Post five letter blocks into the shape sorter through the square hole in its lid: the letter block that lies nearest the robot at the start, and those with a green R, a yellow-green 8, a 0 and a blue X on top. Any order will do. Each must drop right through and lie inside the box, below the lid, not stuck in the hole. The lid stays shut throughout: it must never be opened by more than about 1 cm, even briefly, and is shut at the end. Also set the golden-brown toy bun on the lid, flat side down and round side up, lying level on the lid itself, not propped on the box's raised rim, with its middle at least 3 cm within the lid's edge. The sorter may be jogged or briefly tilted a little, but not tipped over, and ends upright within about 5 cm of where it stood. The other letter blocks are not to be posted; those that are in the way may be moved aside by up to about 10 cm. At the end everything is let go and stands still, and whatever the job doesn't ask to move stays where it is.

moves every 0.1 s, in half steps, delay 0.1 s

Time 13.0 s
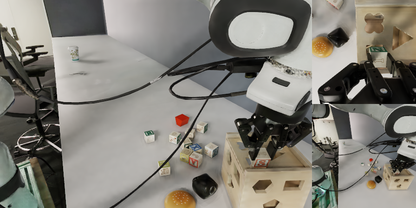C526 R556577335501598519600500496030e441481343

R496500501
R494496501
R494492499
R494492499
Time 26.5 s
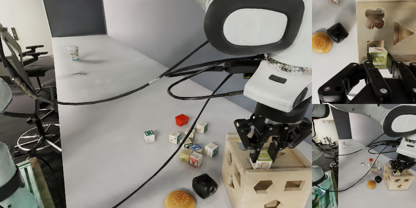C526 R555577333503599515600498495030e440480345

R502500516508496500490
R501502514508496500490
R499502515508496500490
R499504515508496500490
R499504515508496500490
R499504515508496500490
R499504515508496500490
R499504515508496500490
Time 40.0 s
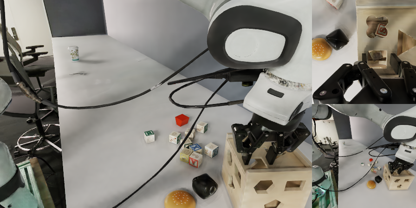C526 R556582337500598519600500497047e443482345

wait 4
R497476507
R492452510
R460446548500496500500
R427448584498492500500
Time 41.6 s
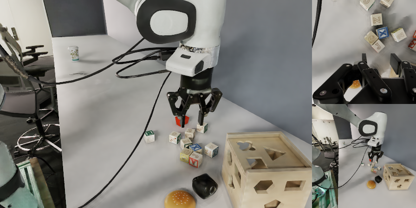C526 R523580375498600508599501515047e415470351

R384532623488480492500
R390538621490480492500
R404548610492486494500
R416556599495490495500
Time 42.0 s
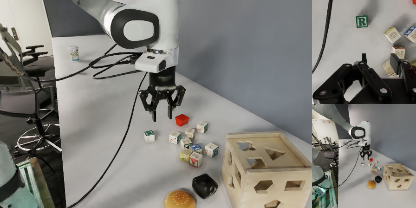C526 R506586392498600502597501526047e406468353

R449558565499494494500
R476558540
R500538518
R513520511
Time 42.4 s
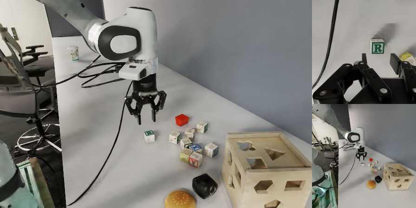C526 R493595404500600499595500530047e404468355

R519504512
R521496512
R521496512
R517496511
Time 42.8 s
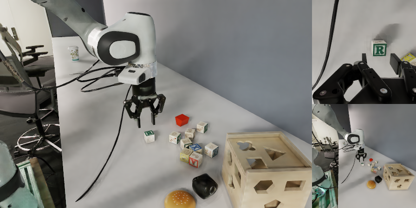C526 R493598404500600500595500531047e406469355

R514496509
R512498508
R507500505
R502502502
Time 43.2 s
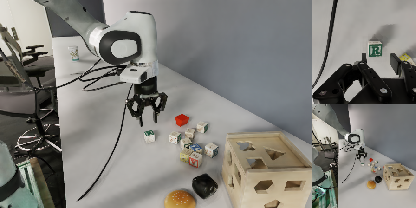C526 R495598405501600500595498530047e406469356

R500500500
hold
hold
R496498499
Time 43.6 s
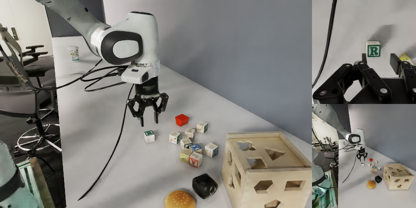C526 R495598405501600500595499530047e407469356

R496498499
R496498499
R496498499
R498498498
R498498498
R498498498
R498498498
R498498498
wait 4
R500520498500498500500
R500542498500496500500
R500560498
R500574500
R502570502
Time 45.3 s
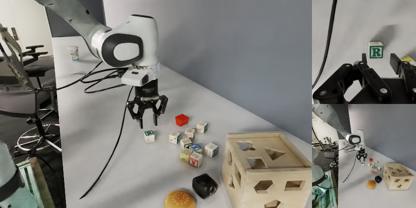C526 R494601405500600500595500531047e409469357

R504560501
R506542501
R506528501
R506518501
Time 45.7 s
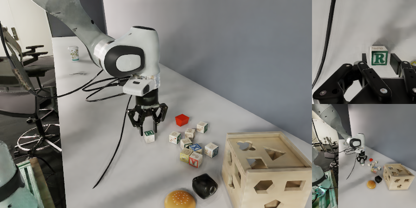C526 R494608405499600500595501532047e414470358

R506514499
R506514499
R504514499
R502512498
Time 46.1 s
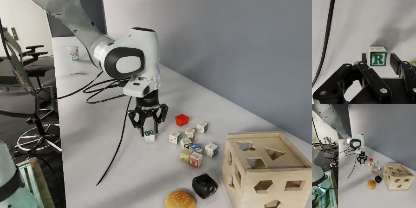C526 R495609405500600500595500532047e415470359

R502506498
hold
hold
hold
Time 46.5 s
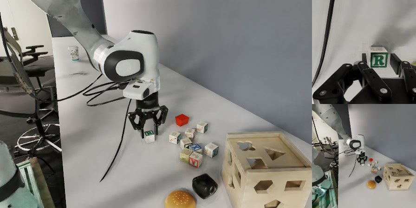C526 R495610405501600500595499532047e416471359

R500498500500498500460
R500498500500498500460
R500498500500500500460
R500498500500500500468
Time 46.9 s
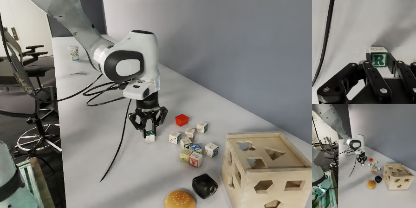C526 R495610405501600500595499532031e416471359

R500498500500500500471
R500498500500500500471
R500498500500500500471
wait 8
R500474500
R500450500
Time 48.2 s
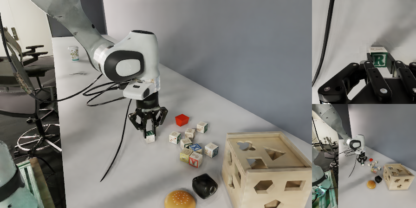C526 R495610405501600500595499532030e415470359

R513410483
R525380466
R551370435503504503490
R568374413507508505490
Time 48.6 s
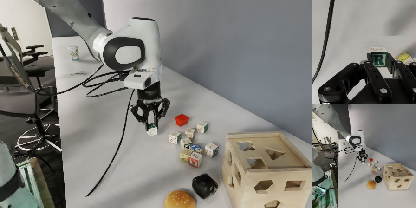C526 R498599402503600500595498531030e409469356

R582394393512514506490
R591412385513516505490
R597430384516520507490
R601440387516522507490
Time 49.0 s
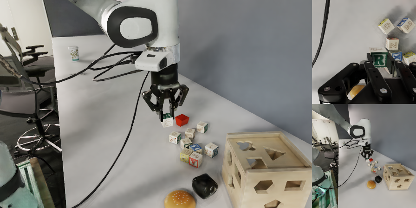C526 R511582385504600503597495523030e404468351

R606448390518522508490
R613458390518522508490
R618468389519520510490
R624476388517520511490
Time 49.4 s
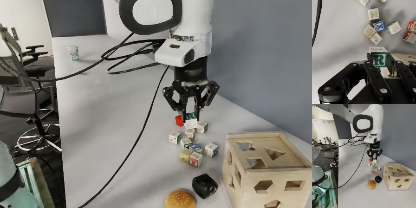C526 R526571365506599510599493509030e409469349

R628484387517518511490
R632492386514514509490
R626510396512508509490
R620524403510502508490
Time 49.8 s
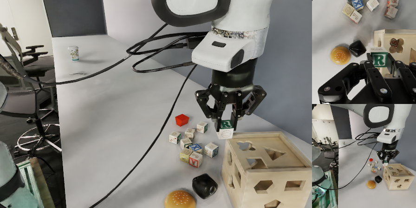C526 R542567345506599515600495498030e422472347

R589548441508498506490
R563564471506496507490
R536558498506496507490
R523540511505496505490
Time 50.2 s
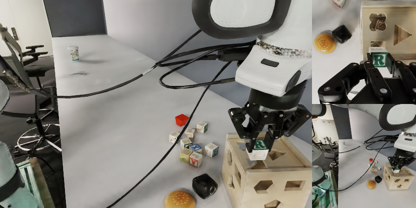C526 R553572333504599516600497496030e436478346

R517524513507496503490
R515514513506496501490
R513512511506498501490
R513514511506498501490
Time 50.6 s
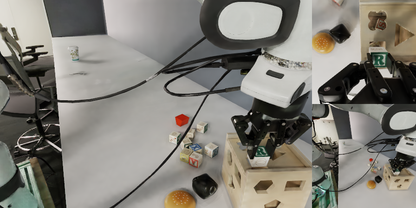C526 R554575333503599516600498496030e438479346

R511518512506498501490
R511520512506498501490
R511520512506498501490
R511520512506498501490
R513520511506498501490
R513520511506498501490
R512516508
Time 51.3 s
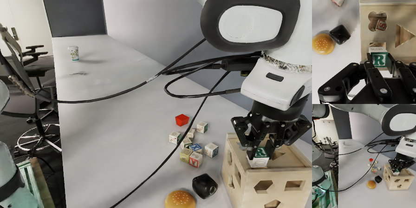C526 R554576334502599517600498496030e439480346

R512512508
R512508506
R509506504
R507508503
